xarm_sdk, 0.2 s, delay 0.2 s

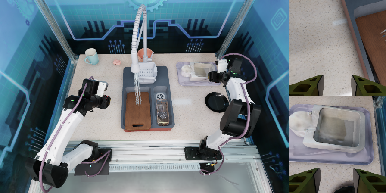R 424 -414 169, 69 1 -73, 4 -100 3, 40. L 248 231 206, 54 -15 -83, -26 -97 0, 34. Camera -166 13 940, 50 0 -86, -1 -100 -1
right.set_servo_cartesian([423.8, -413.6, 168.7, 177.8, -43.4, 3.8])
right.set_gripper_position(366)
left.set_servo_cartesian([247.9, 231.3, 205.9, 179.9, -34.3, -15.0])
left.set_gripper_position(307)

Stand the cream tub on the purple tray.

right.set_servo_cartesian([421.0, -414.5, 180.1, 180.4, -44.8, 0.1])
right.set_gripper_position(361)
left.set_servo_cartesian([248.0, 231.3, 206.0, 179.9, -34.3, -15.0])
left.set_gripper_position(312)
